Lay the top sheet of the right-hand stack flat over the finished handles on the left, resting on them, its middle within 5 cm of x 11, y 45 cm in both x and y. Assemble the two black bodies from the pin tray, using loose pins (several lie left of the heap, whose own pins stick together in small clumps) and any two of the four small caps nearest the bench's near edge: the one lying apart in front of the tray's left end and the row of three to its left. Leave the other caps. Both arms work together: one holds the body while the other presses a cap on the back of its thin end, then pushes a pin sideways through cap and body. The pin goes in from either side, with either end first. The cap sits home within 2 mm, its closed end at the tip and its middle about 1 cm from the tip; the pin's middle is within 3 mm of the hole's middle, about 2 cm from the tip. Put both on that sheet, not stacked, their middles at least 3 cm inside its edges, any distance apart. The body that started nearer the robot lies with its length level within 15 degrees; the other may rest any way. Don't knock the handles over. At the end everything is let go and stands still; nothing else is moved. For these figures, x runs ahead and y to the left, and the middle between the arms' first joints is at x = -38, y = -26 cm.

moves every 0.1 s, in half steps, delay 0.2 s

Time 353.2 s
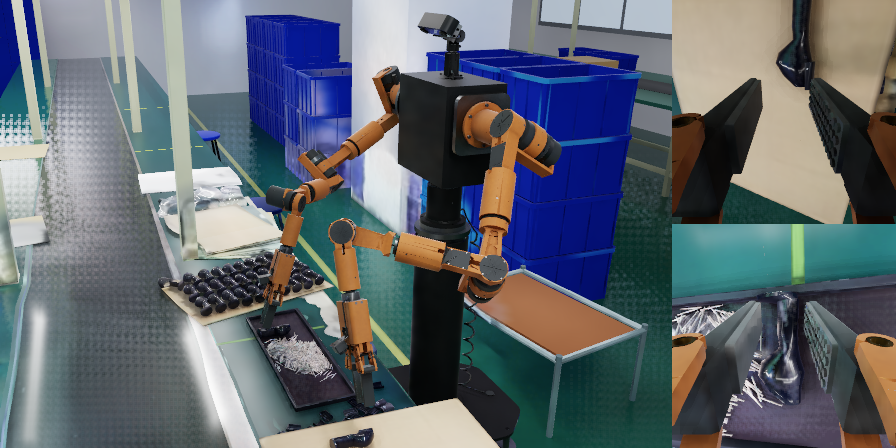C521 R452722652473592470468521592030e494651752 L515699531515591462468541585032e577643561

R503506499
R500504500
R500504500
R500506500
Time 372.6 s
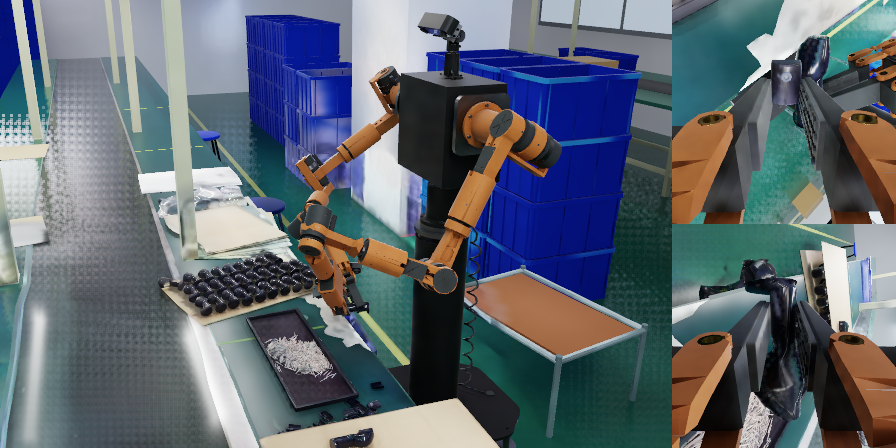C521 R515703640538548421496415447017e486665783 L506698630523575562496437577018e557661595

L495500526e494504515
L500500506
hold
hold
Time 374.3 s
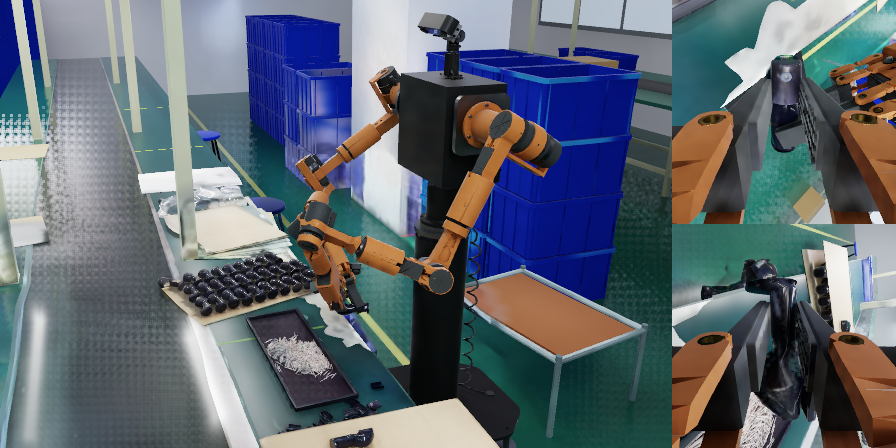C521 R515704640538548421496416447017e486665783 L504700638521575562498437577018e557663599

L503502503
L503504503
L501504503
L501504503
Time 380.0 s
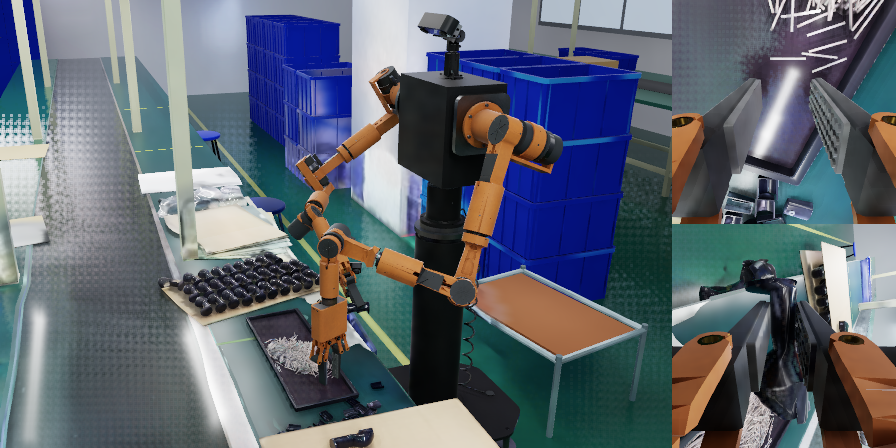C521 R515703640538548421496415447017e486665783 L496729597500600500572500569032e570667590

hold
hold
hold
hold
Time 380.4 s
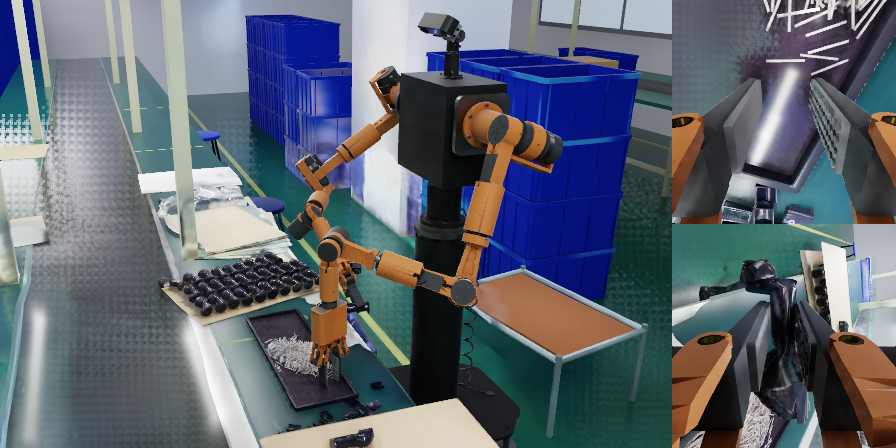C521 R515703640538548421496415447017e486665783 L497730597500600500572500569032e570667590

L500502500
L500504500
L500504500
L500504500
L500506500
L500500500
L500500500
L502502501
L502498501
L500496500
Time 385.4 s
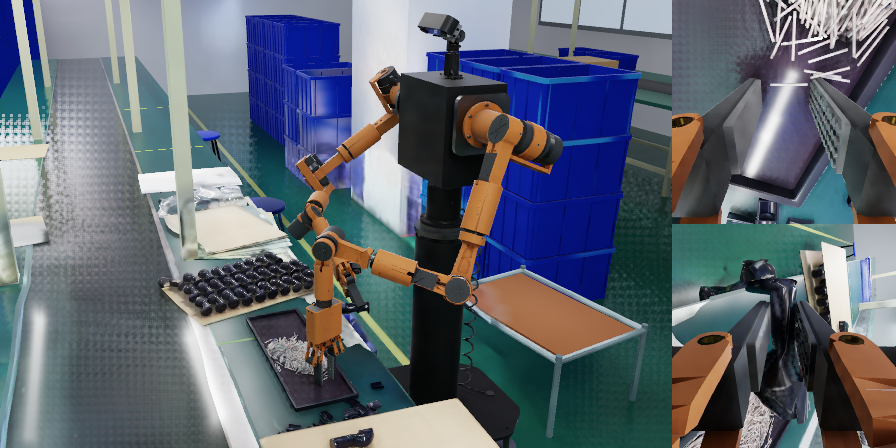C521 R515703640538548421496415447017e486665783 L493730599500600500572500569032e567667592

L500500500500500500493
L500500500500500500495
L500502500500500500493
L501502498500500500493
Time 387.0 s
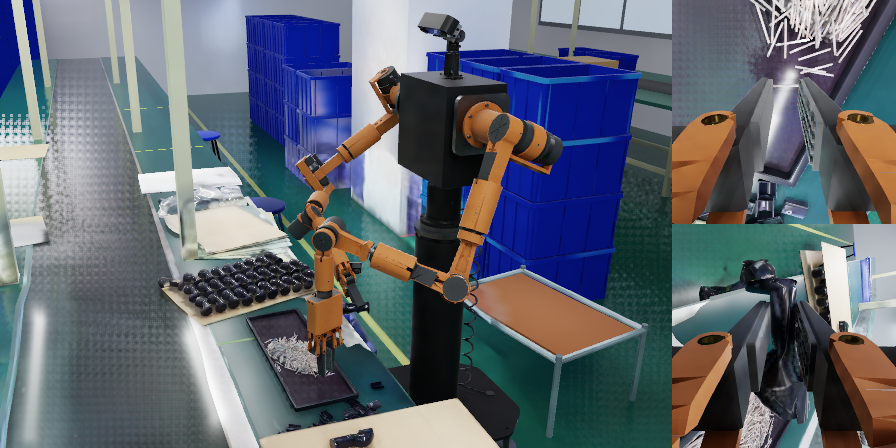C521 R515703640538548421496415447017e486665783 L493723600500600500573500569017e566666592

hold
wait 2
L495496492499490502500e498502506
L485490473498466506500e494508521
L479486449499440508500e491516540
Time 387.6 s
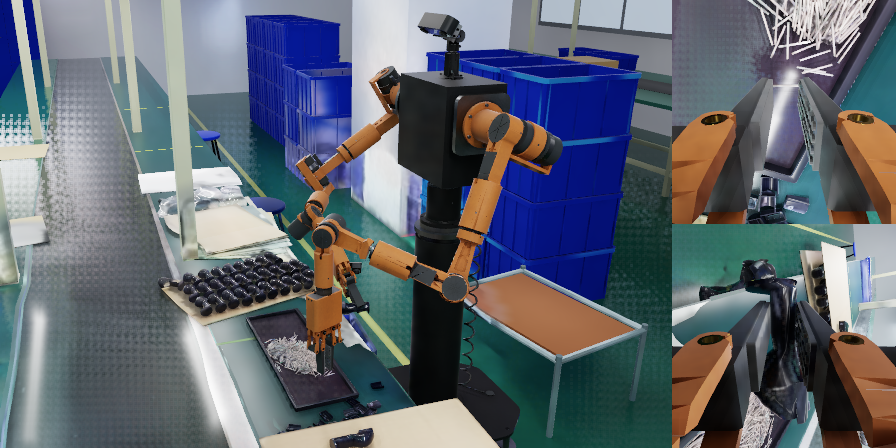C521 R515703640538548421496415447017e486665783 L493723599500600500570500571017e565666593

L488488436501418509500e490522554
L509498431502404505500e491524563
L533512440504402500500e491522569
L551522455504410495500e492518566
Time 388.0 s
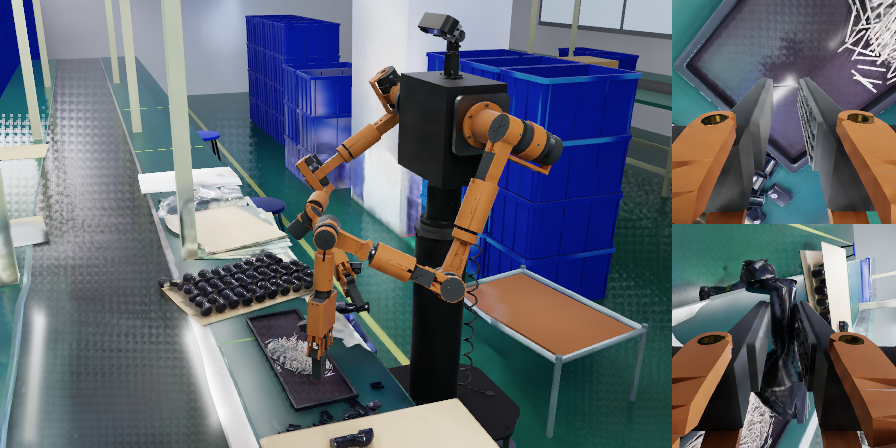C521 R515703640538548421496415447017e486665783 L491720588495600498527503596017e564669601

L555526474505430493500e495514552
L538520489505458493500e496508533
L513508499503486497500e498502512
hold
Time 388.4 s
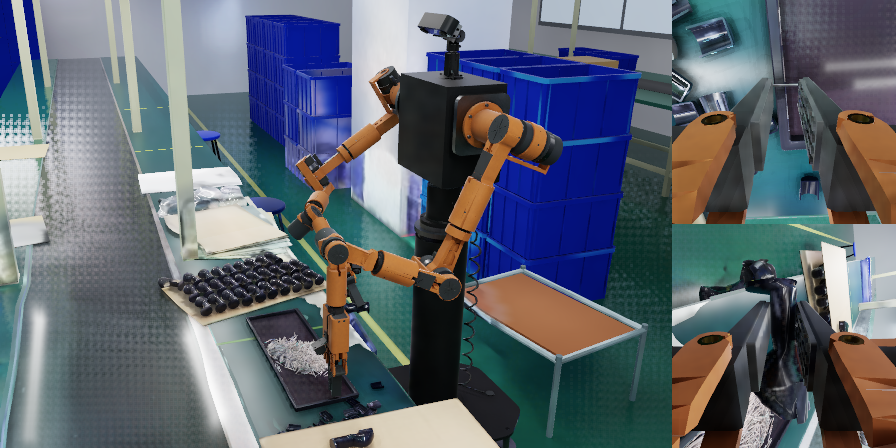C521 R515703640538548421496415447017e486665783 L502726579500600500465500594017e563673613

hold
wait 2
L501504498e501502503
L501512498e503504508
L500514500e503504510
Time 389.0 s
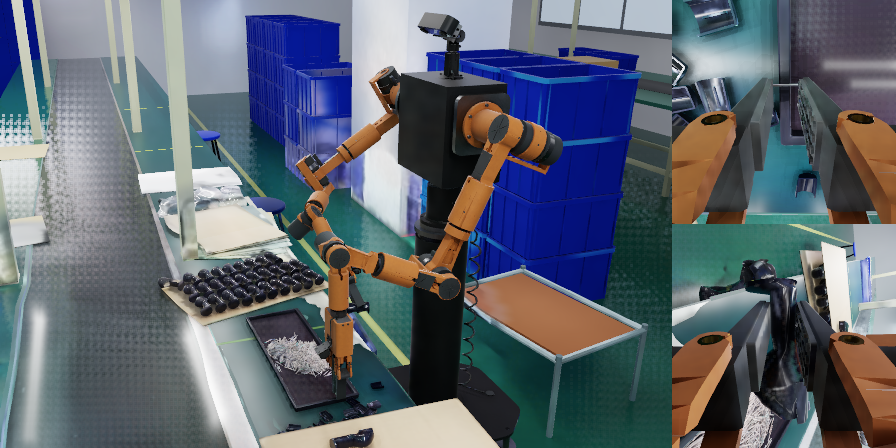C521 R515703640538548421496415447017e486665783 L502726579501600501464500593017e563673614

L500506500e502504505
hold
hold
hold
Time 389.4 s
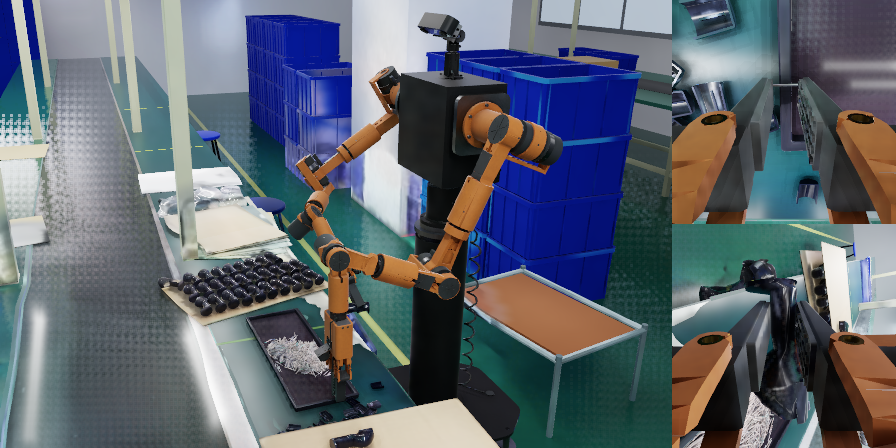C521 R515703640538548421496415447017e486665783 L502727579500600500464500593017e563673615

hold
L500500500497500501515
L500500500497500501515
L500500500500500500512
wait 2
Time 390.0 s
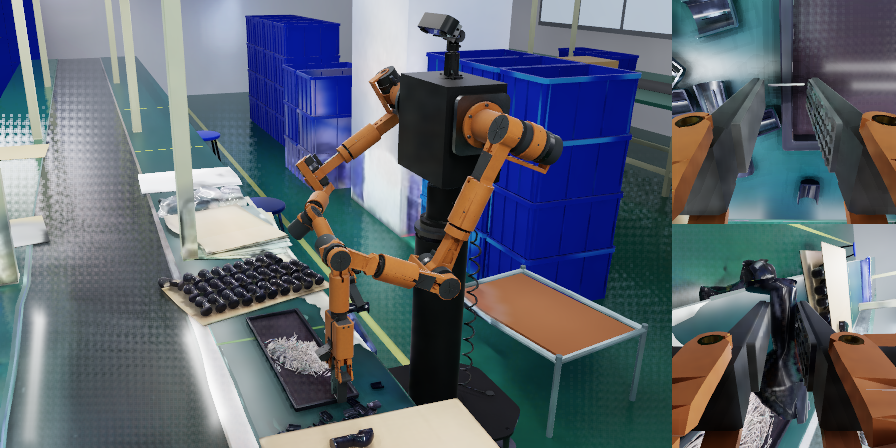C521 R515703640538548421496415447017e486665783 L502728579500600500464500593030e563673615

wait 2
L500484500
L500468500
L500480500500544500482
L500496500500590500482
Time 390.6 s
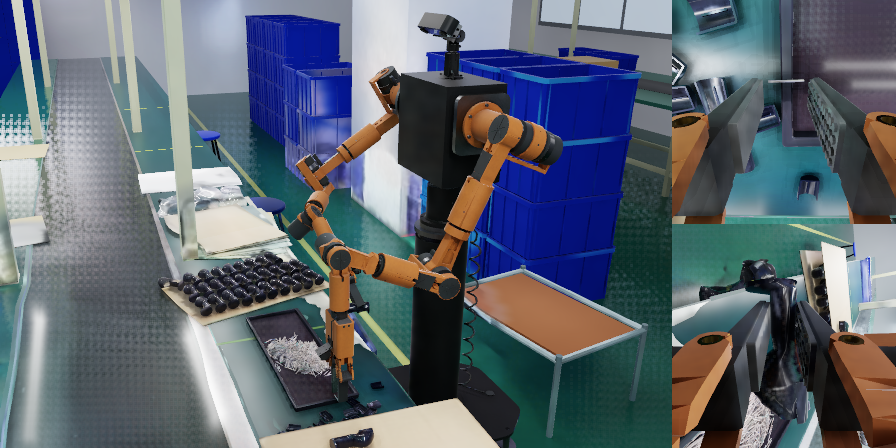C521 R515703640538548421496415447017e486665783 L502725579500600500464500593030e564673613

L501500498500600500488
L501500496498598499500
L501500498498598499500
L503500499500598500500
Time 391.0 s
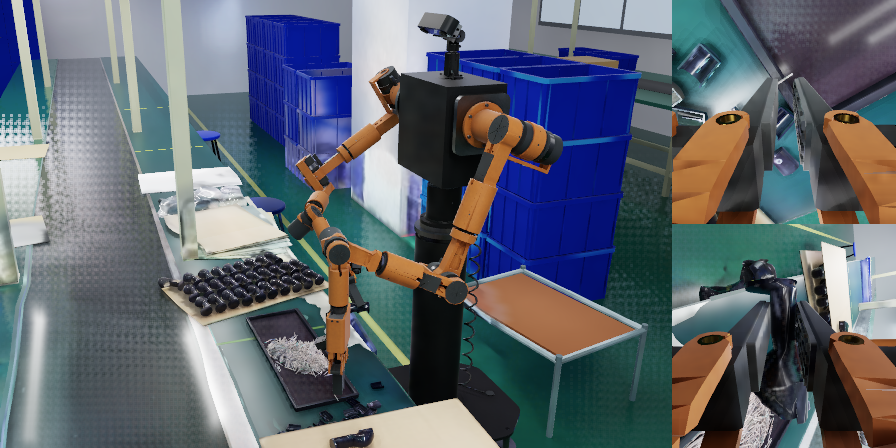C521 R515703640538548421496415447017e486665783 L502724579500600500528500596010e567672604

L503500497500598500500
L501500496498598499500
L500500494502554501500
L503500493506510502500
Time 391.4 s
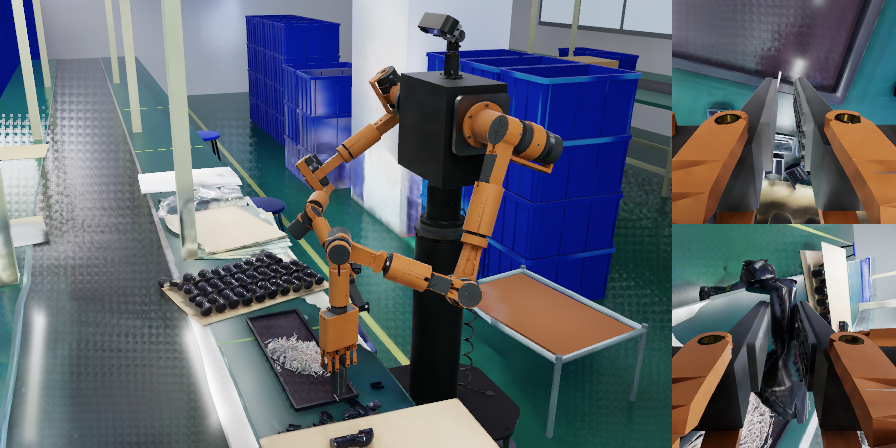C521 R515703640538548421496415447017e486665783 L502724579500600500592500540010e573668591

L501500492506500502500
L500502494506500502500
L498498493
L500500494504500501500
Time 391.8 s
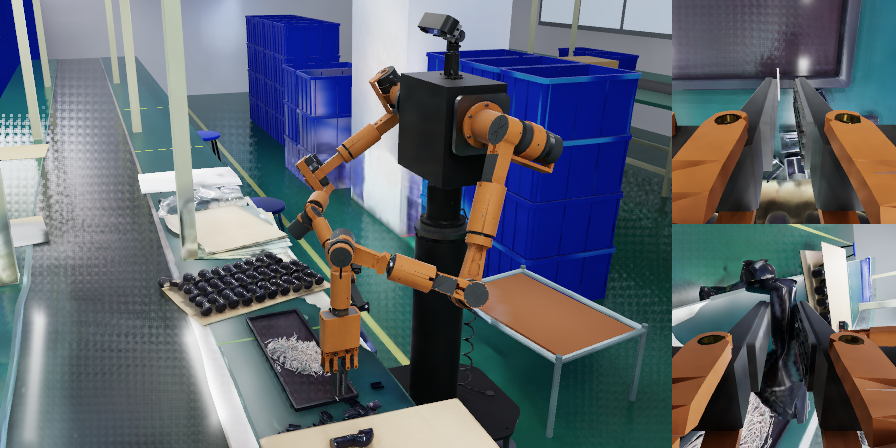C521 R515703640538548421496415447017e486665783 L502724578498600504593500536010e574667587

L500500496
L500500496504500501500
L500500496
L500500496504498501500
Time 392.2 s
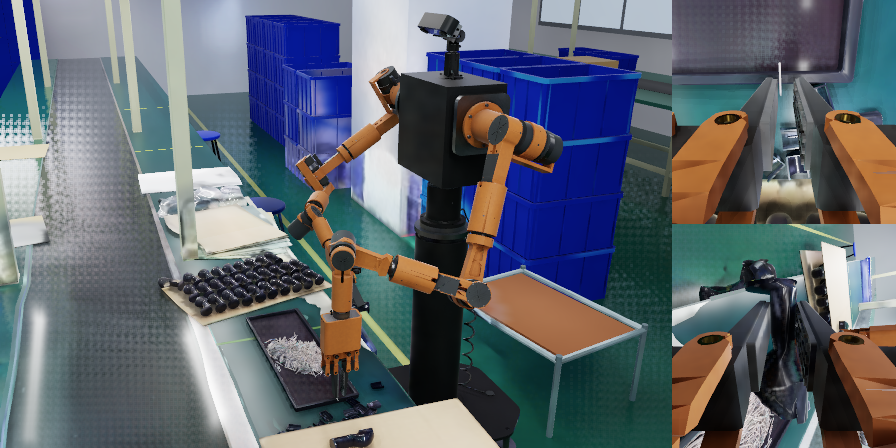C521 R515703640538548421496415447017e486665783 L502724577497600507594500535010e575666586

L500500496
L500498496504500501500
L500498496
L500500496504500501500
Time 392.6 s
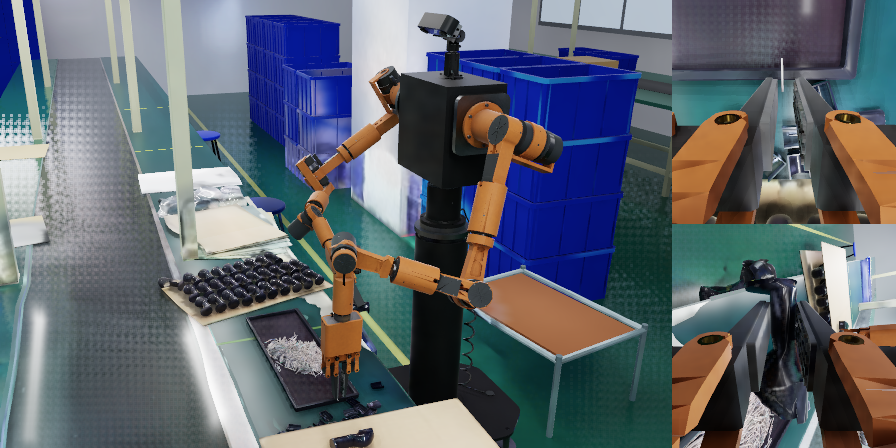C521 R515703640538548421496415447017e486665783 L502724576497600509593500536010e576666585

L501500496
L502500494504500501500
L500500496
hold
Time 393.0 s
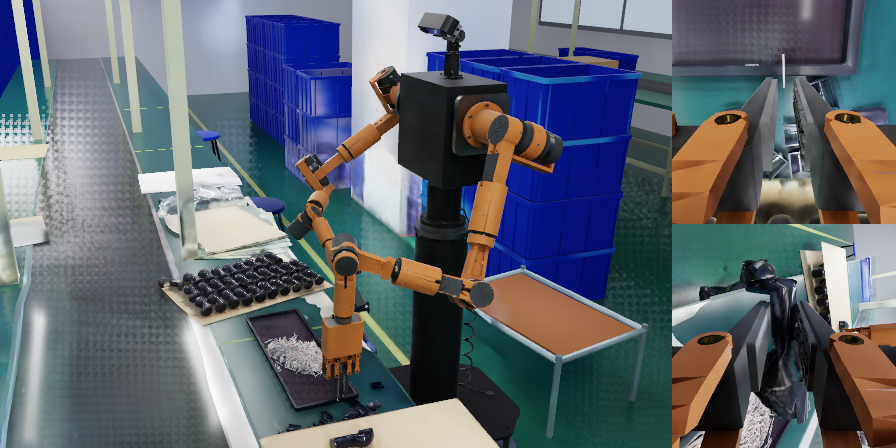C521 R515703640538548421496415447017e486665783 L502724575495599512593500536010e576665584

hold
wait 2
L500512500e504502500
L501534498501496498500e509502499
L501536496503494499500e508502497
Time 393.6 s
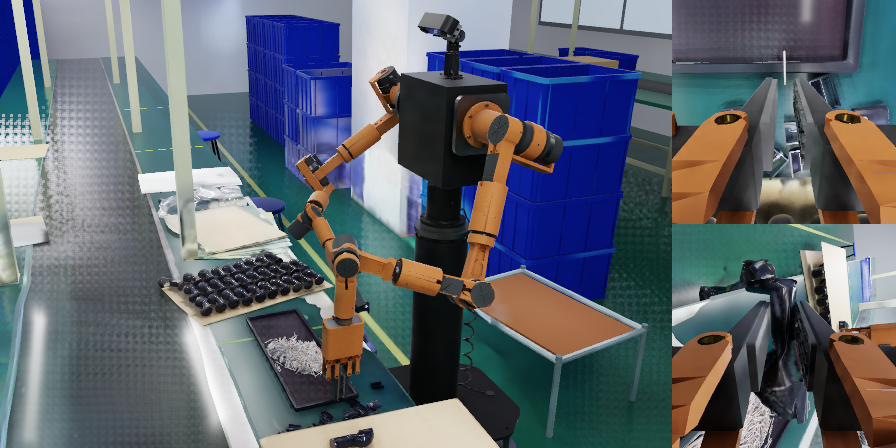C521 R515703640538548421496415447017e486665783 L501724574495599512593501536010e577665584

L503516499e505502498
hold
hold
hold
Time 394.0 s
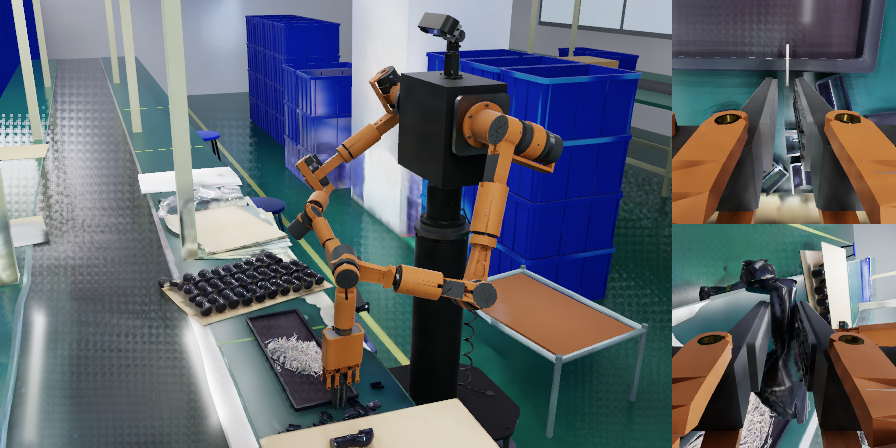C521 R515703640538548421496415447017e486665783 L502729574495599513592499538010e577665583

hold
L500500500500500500489
L500500500498500499489
L500500500500500500495
hold
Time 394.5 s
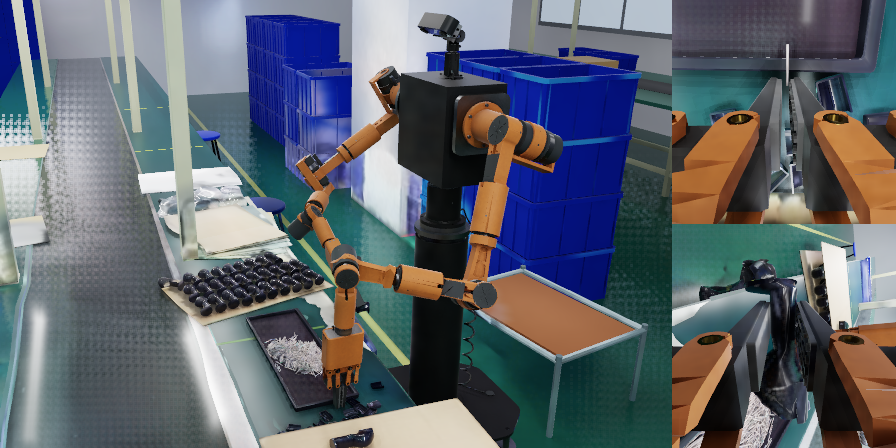C521 R515703640538548421496415447017e486665783 L502729574495599513592499539000e577665583

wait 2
L496470511
L492440522
L492462514
L497492503
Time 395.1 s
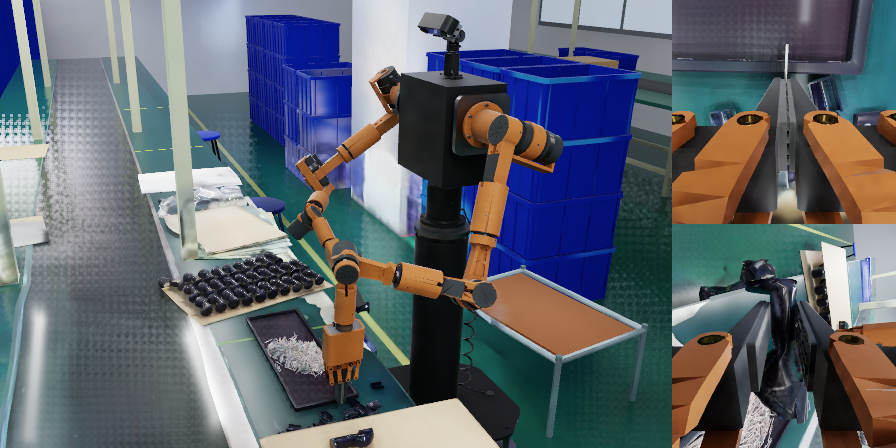C521 R515703640538548421496415447017e486665783 L502723576496599513592499539000e577665583

hold
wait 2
L500496534511504500500e494508515
L500480620535518503500e478524552
L502452704560532510500e465538592
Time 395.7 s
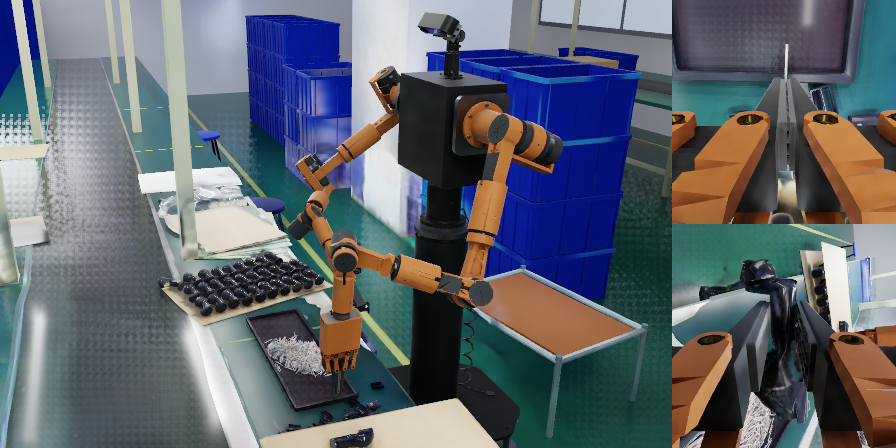C521 R515703640538548421496415447017e486665783 L501721578495599515593499538000e574665585

L510426733572540514500e461540614
L517420705568538519500e462530612
L514440632546526515500e477518579
L506474552517510506500e491506531
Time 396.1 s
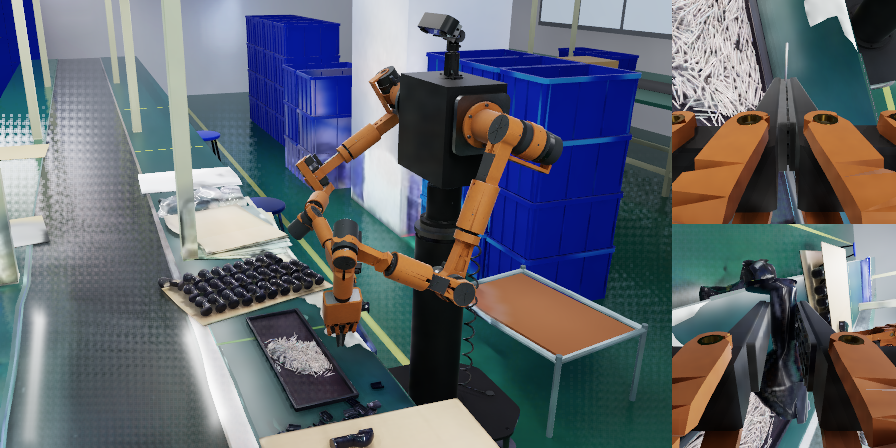C521 R515703640538548421496415447017e486665783 L503710618497583556599495512000e568671601

L501494509
hold
hold
hold
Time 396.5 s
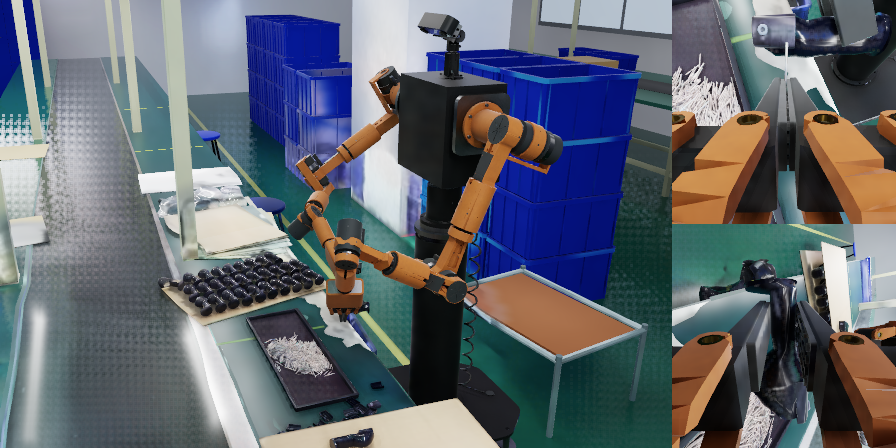C521 R515703640538548421496415447017e486665783 L504704630498574567600499504000e566673610

L499508502e503502503
L499522504496498500500e509508510
L500526504e510510512
L500514504e505506508
hold
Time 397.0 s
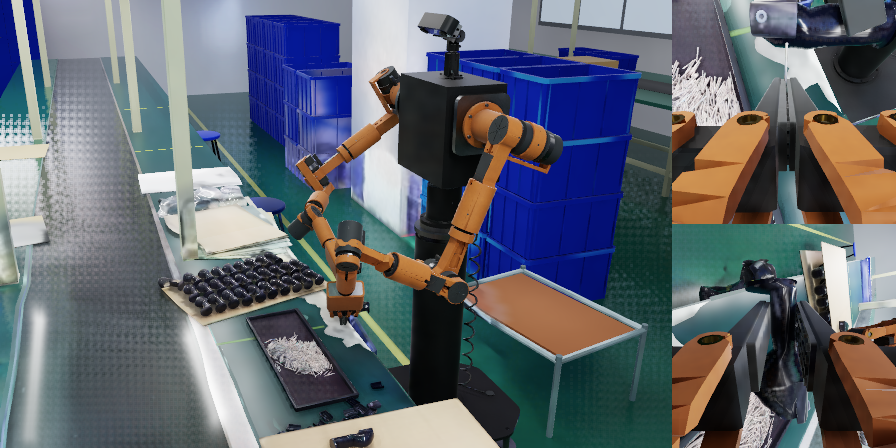C521 R515703640538548421496415447017e486665783 L504708630497576565600499505000e567674611

hold
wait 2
L500496504e500502504
L500492513500498500500e500504511
L499494515e501504513
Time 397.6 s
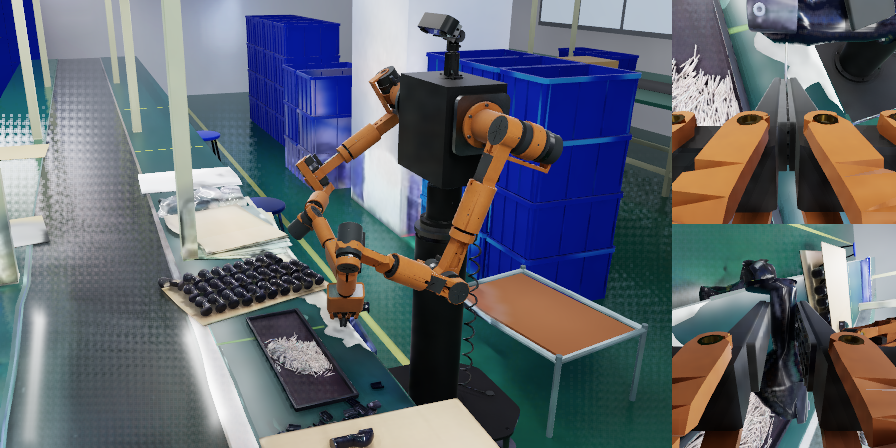C521 R515703640538548421496415447017e486665783 L504708630497576566600499505000e567674612

L500498506e502502507
hold
hold
hold
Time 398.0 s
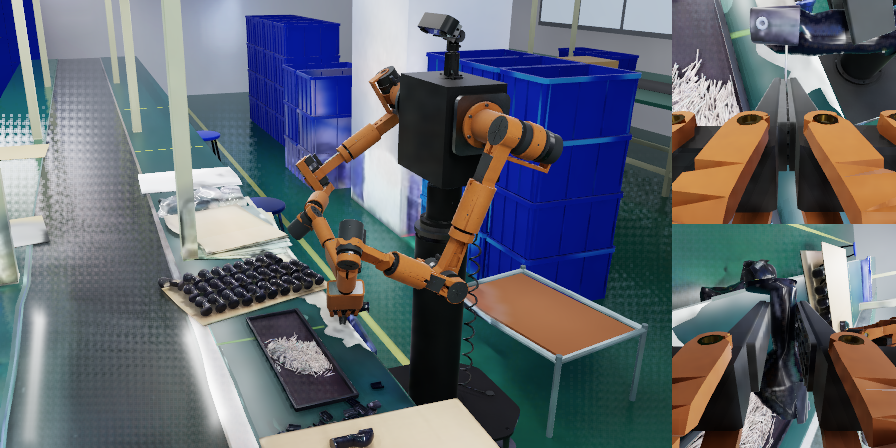C521 R515703640538548421496415447017e486665783 L504707632496576565600499506000e567675613

hold
L500498504499498502500e502504507
L499494508500498504500e503506516
L499494508503498503500e499504515
L499498504e499502508
hold
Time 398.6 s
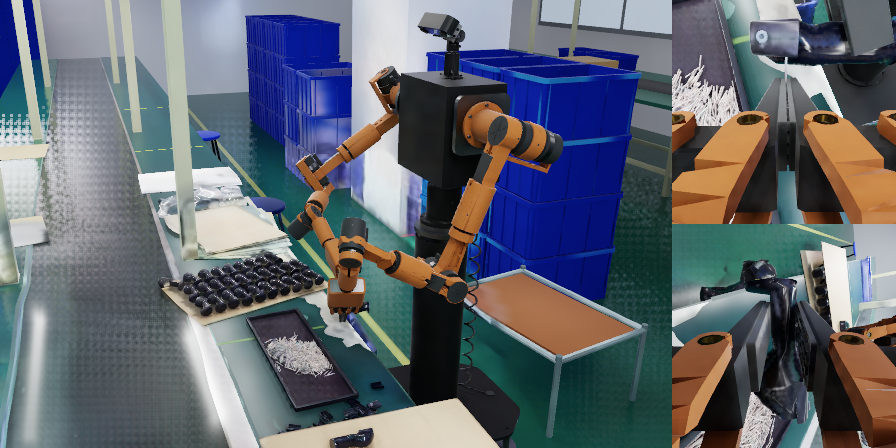C521 R515703640538548421496415447017e486665783 L504706633494575566600501507000e567675615

hold
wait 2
L500498504501502498500e495498502
L501492515502506494500e483492506
L500490517500506494500e480492507
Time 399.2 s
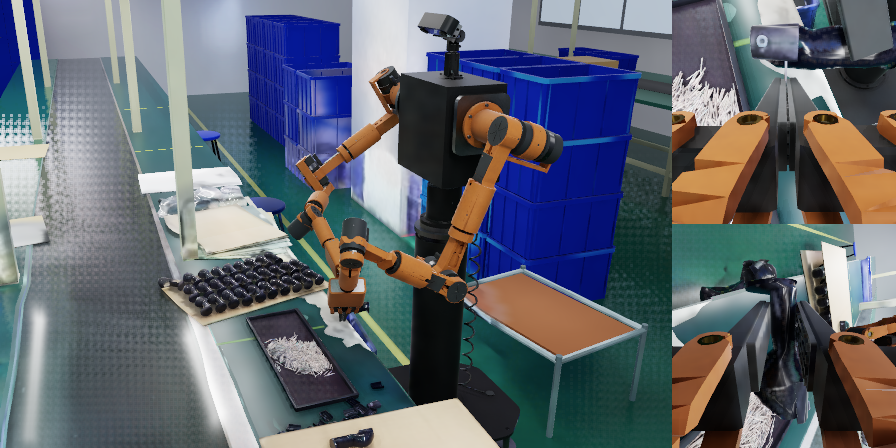C521 R515703640538548421496415447017e486665783 L504706634495575566600501507000e567675616

L499494508e490496505
hold
hold
hold
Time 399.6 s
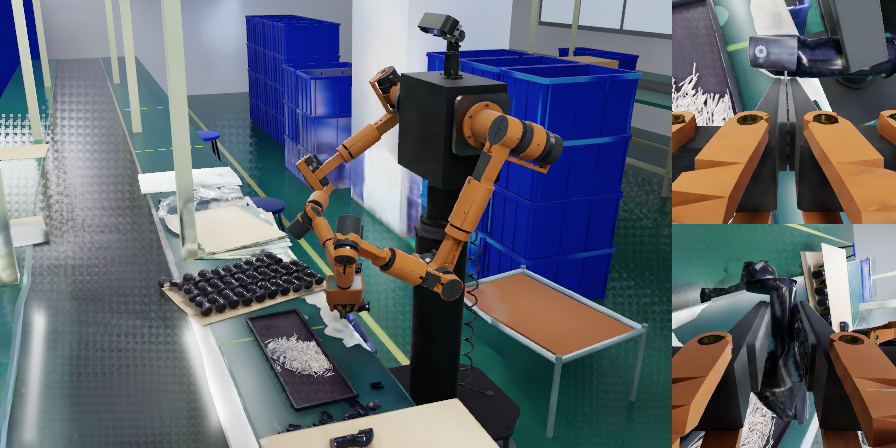C521 R516703640539548421495415447017e486665783 L504705635499575566600498504000e564674617

hold
L499500502502500501514
L499500502502500501509
L499498502500500500507
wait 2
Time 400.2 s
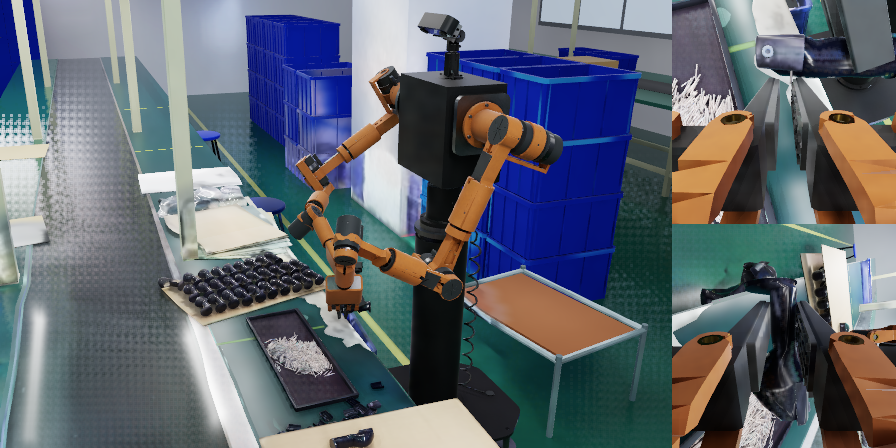C521 R516703640539548421496415447017e486665783 L504705635498575566600498505008e565674617

hold
L499504491
L501508479
L501506481
L500480478
L501456470
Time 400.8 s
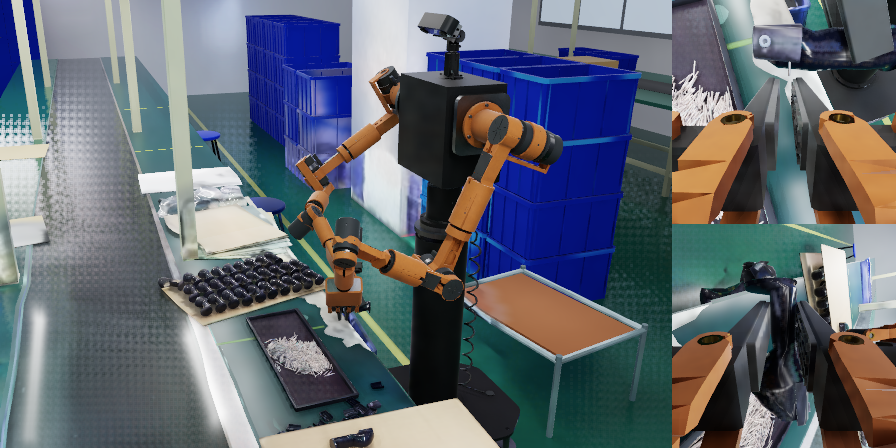C521 R516703640539548421496415447017e486665783 L504706634499575567600498504008e564674615

L501472481501466470500
L500494496501434441500
L497500501503428435540
L497498501502428437540
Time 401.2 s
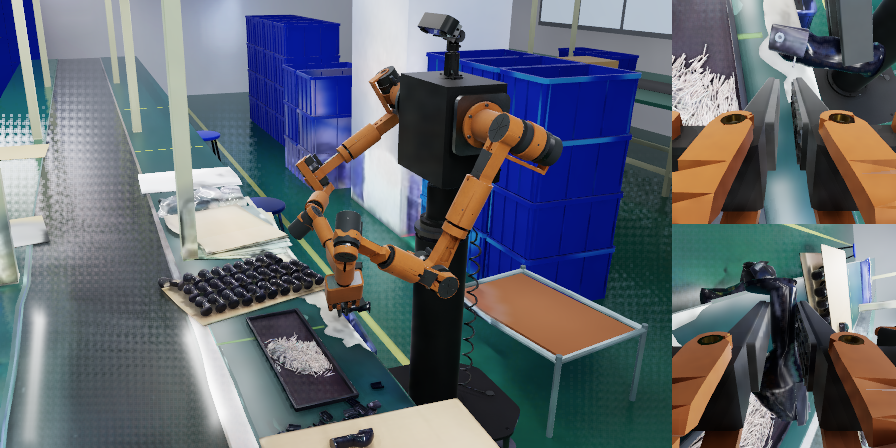C521 R516703640539548421496415447017e486665783 L504701629499575567592475529008e560671616

L500498500501426436536
L499500502501426434517e481490527
L499500502503428435506e483490521
L500500500503428435500
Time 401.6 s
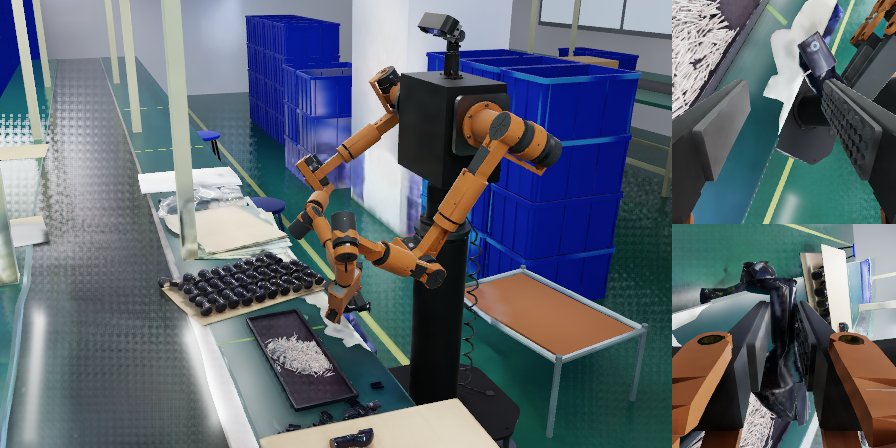C521 R516703640539548421496415447017e486665783 L504701630499575567538439569052e554669624

L500496506498460465500
L498492512493494495500
L500494513494500500500e512510496
L500496511494500498500e518514487
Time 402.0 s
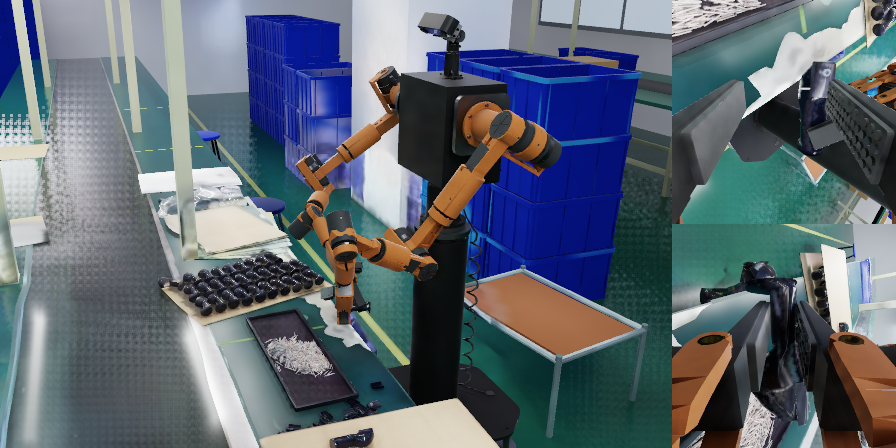C521 R516703640539548421496415447017e486665783 L504700630498575566497434575053e551667629

L499496508496500500500
L499496508496500500500
L499496508
L500496506497500501500e515510484
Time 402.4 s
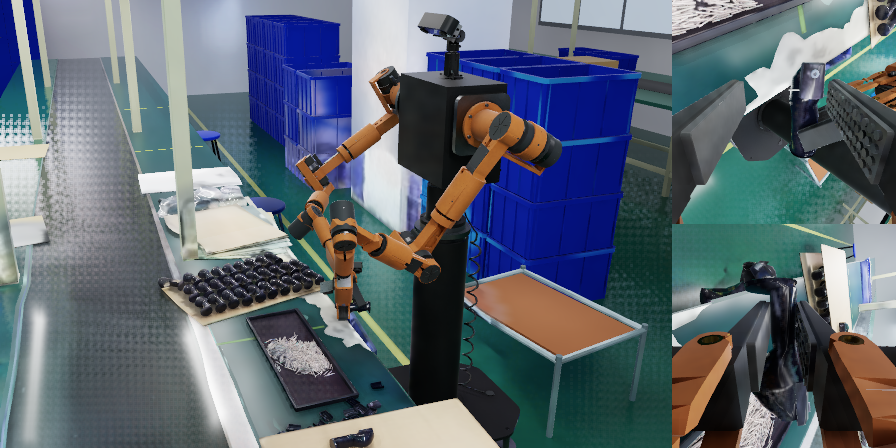C521 R516703640539548421496415447017e486665783 L503699632499578562497438578053e553669628

L500496506496500500500e519512477
L500498504
L500498504
L500498504498500499500
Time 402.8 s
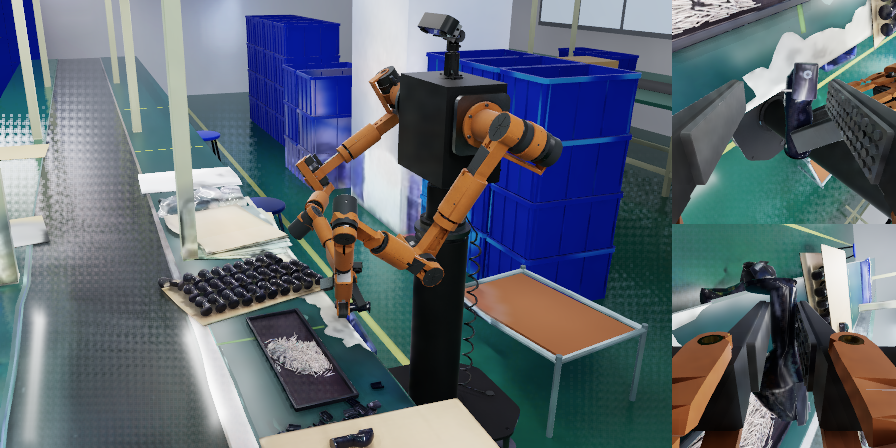C521 R516703640539548421496415447017e486665783 L503698634499580560496440580053e555670626

L500498504e513508482
L499498504497500501500e516510474
L501500503
L500498504498500499500
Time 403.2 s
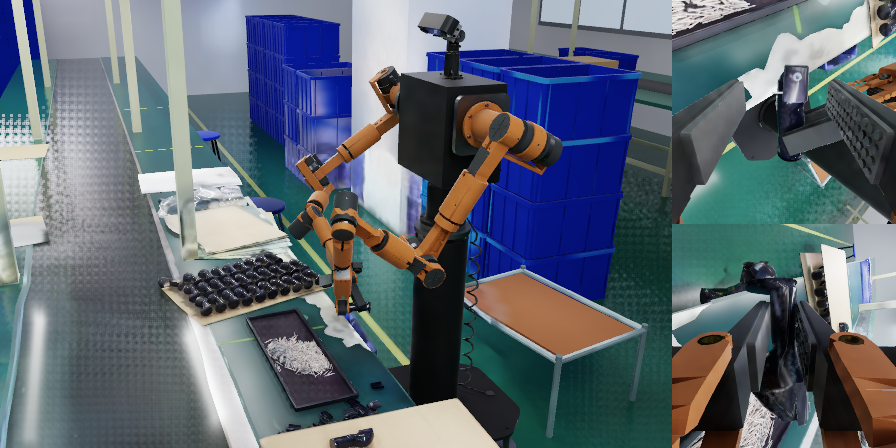C521 R516703640539548421496415447017e486665783 L503697634499581559496441581053e556670625

L500498504496500499500
L499498504e509504482
L499498502e513506477
L501498503497500501500
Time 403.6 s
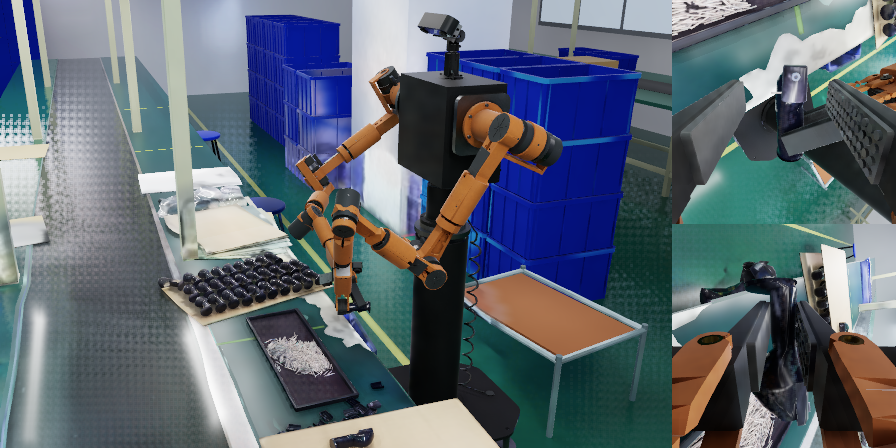C521 R516703640539548421496415447017e486665783 L503697636499582558496442582053e557671624

L500498504
L499498504
Le505502487
Le506502485
